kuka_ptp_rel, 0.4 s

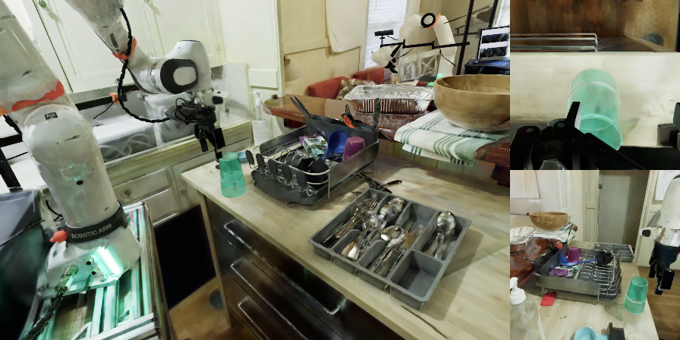R joints 14 -13 18 -158 6 146 11, 334 203 147, 1 0 -100, -27 96 0, 85. Camera 172 -647 495, 30 84 -44, 92 -38 -10

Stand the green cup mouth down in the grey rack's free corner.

PTP_REL {A1 -1.40, A2 2.41, A3 -1.19, A4 2.41, A5 -1.06, A6 0.22, A7 -1.66}
